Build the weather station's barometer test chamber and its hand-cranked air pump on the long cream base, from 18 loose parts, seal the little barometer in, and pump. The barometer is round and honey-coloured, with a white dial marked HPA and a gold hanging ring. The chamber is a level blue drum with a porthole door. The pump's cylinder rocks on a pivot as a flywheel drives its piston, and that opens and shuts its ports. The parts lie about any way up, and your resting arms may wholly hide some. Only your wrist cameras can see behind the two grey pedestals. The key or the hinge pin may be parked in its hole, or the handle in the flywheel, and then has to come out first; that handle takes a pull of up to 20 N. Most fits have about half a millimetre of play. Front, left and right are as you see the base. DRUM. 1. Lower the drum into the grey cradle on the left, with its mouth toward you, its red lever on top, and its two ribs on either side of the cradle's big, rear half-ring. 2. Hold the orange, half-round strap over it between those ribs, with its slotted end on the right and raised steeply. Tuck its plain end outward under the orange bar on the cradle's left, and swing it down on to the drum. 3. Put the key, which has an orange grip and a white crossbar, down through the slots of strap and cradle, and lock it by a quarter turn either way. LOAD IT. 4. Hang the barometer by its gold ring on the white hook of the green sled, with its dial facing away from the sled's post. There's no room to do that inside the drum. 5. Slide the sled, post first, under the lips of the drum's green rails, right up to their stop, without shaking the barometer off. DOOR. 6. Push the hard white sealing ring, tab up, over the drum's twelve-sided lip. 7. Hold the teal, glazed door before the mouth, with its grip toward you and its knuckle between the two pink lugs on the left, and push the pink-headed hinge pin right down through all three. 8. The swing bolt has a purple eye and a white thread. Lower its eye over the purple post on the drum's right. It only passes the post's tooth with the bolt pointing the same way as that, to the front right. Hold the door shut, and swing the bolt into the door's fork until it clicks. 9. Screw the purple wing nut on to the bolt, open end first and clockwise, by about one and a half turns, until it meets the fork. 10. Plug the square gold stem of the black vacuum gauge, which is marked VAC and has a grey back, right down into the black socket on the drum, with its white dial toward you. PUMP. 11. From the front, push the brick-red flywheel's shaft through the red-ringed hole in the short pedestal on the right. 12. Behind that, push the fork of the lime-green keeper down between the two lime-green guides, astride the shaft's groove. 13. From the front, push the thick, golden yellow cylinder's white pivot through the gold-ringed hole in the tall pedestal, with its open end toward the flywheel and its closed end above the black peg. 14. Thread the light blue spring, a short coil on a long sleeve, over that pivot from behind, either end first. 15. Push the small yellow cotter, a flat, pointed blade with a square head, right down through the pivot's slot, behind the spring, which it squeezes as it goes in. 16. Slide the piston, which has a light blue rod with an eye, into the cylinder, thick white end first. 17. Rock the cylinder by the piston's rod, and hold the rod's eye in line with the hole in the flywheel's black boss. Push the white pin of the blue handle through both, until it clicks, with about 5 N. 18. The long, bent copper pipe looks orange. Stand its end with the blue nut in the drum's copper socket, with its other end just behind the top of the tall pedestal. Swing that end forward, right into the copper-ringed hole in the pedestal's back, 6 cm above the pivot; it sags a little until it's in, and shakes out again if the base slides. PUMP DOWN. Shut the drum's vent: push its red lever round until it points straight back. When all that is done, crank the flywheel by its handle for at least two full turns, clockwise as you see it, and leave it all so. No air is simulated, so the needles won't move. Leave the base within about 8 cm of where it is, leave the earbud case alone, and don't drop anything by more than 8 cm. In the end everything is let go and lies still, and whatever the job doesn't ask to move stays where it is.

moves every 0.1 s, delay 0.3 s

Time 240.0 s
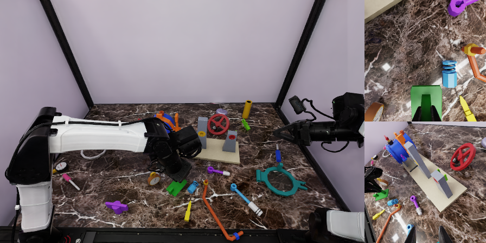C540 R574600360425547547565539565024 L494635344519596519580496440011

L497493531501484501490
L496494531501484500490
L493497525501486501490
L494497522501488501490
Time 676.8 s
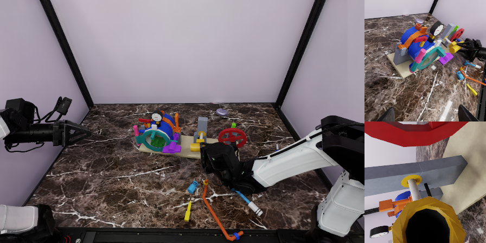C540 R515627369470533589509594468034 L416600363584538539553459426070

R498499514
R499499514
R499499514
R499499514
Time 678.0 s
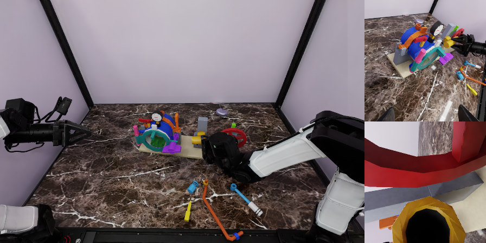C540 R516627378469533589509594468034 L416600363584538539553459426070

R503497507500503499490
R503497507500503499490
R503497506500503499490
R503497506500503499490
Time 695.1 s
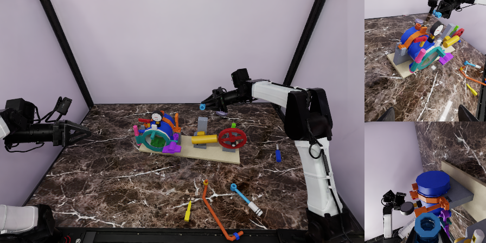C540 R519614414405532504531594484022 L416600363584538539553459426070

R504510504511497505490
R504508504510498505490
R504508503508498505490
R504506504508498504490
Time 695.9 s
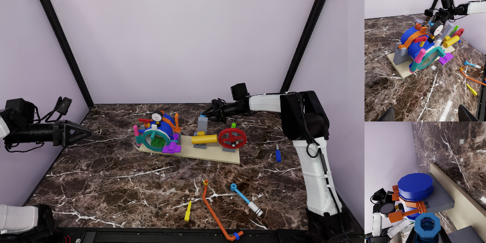C540 R519625414405530504529595490022 L416600363584538539553459426070

R504503503506498504490
R504500504506498504490
R504497504506498503490
R504496504506498503490
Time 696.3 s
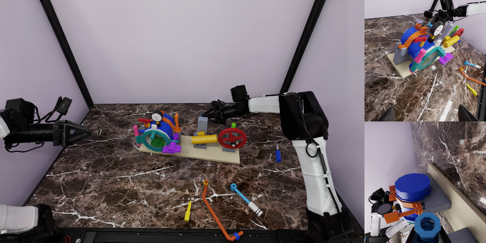C540 R519628413404529504529595491022 L416600363584538539553459426070

R505496504505498503490
R504496504505499503490
R504496504505499503490
R502496503504499502490
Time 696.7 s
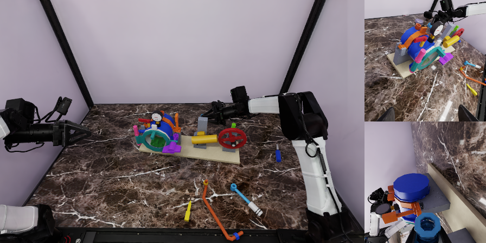C540 R519628413404529504528595491022 L416600363584538539553459426070

R500497501503499502490
hold
hold
hold
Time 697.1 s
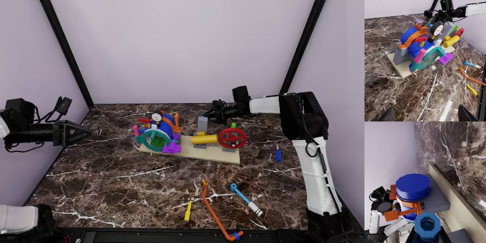C540 R520627414404527504526596495022 L416600363584538539553459426070

hold
R500502499
R500502499
R500502499 L506494487500500501500
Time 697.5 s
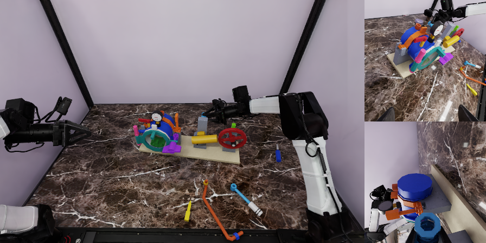C540 R520627414403526504525597497022 L416600363584538539553459426070

R500502499 L511488474500501502500
L515484464499501503500
L516492468496503510500
L517503477492505517500
L513512493490505522500
L507514504492504526500
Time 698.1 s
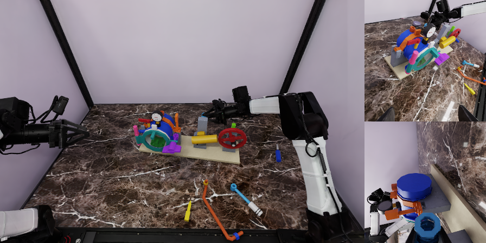C540 R520627414403526504526597497022 L420595355583540538552465422070

L502515513495502528500
L500516518497501530500
L501513522500501530500
L501511525502500530500
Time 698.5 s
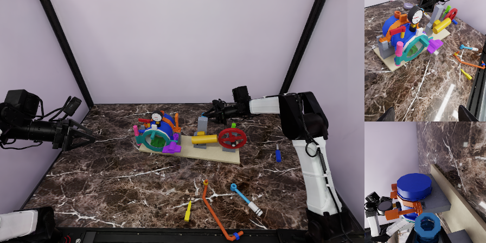C540 R520627414403526504526597496022 L425597354577557528551471419070

L502508528505499530500
L503507530507499530500
L506503532510498529460
L508500535512498529460
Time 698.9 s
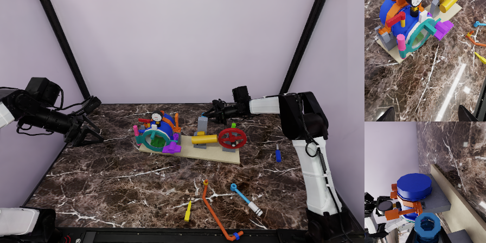C540 R520627414403526504526597496022 L429600359562575524550485415070

L513496537515498528460
L517492540518497526468
L521488539521497525474
L525485540523496523493
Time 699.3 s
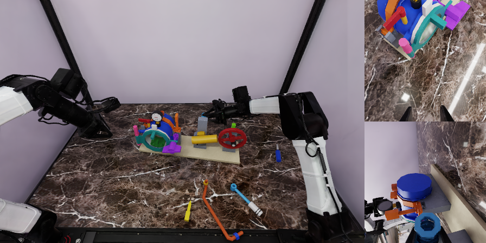C540 R520627414403526504526597496022 L435602365542587526545504411026

L529481537525496520500
L532479536526495518500
L523480530522494513500
L525478527523494511500
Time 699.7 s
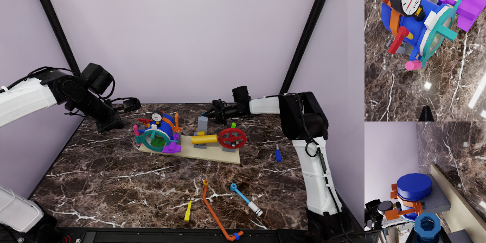C540 R520627414403526504526597496022 L445601371525590537536527411000

L528477525523493510500
L530477522523494508500
L537477518524495507500
L536478515524494506500
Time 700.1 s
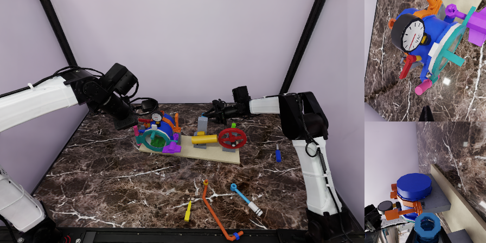C540 R520627414403526504526597496022 L457599376513584552528547416000

L537475514525494505500
L540475510525494503500
L540477507525494502500
L540477505526493501500
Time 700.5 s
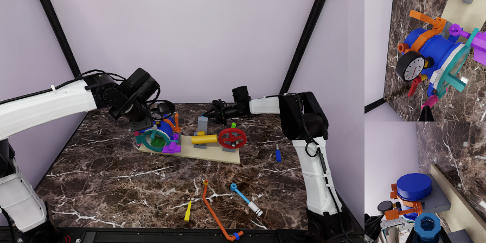C540 R520627414403526504526597496022 L468597376509578563521560423000

L528478507521493499500
L527481505521493498500
L528482502521493497500
L537483497522493497500
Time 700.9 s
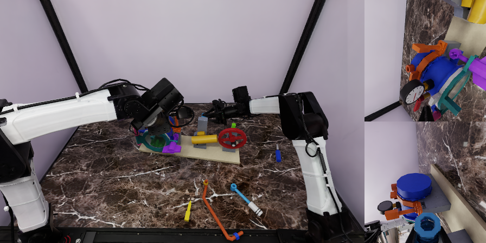C540 R520627414403526504526597496022 L482597374507567574515572433000

L531485498519494496500
L529492498517494495500
L524497500517493495500
L529502498518493495500
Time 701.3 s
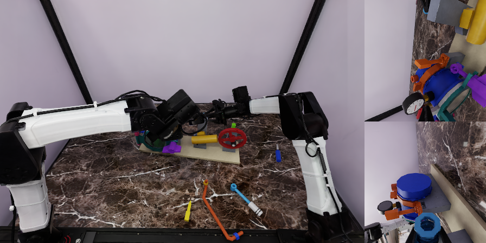C540 R520627414403526504526597496022 L492597371507558581512580442000

L530515499516493496500
L529523498514494495500
L524524502513494494500
L512512505511493493500
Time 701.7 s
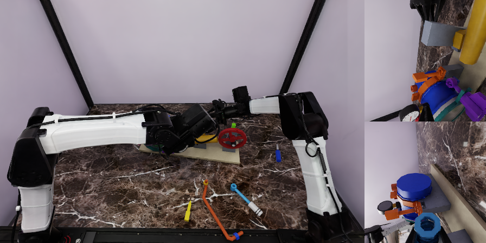C540 R520627414403526504526597496022 L500602368507551586512585449000

L508518506510493495500
L506523505508494496500
L506529505508494496500
L505529504507494497500
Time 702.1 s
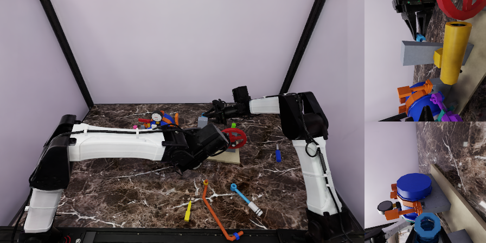C540 R520627414403526504526597496022 L507611368508547588514587453000

L503523504507494497500
L502515503507494496500
L500511503507495496500
L498510502507495496500
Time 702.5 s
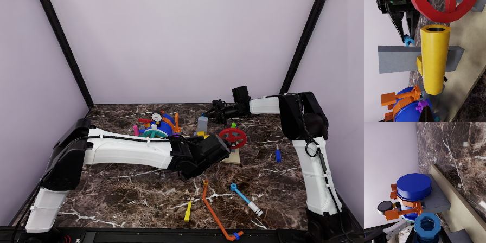C540 R520627414403526504526597496022 L509621369507546588514587453000

L498509502507495497500
L498508502506495498500
L498507502506495498500
L497507502506495499500
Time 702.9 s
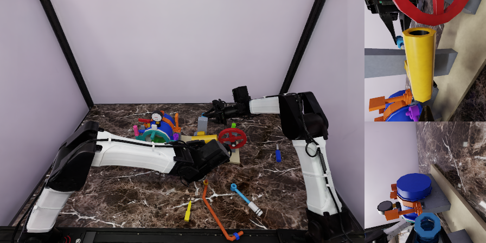C540 R520627414403526504526597496022 L510626369508545589516587454000

L497507502506495499500
L496506502506495499500
L495503501506495499500
L495501501506495499500
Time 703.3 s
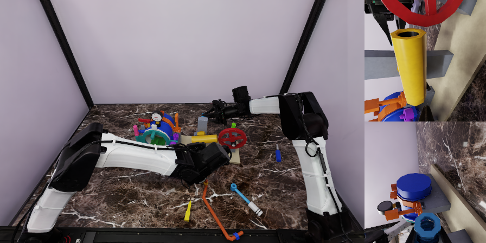C540 R520627414403526504526597496022 L511628369508545589516587454000

L495498501506495499500
L495498501506495499500
L495499501506495499500
L495499501506495499500
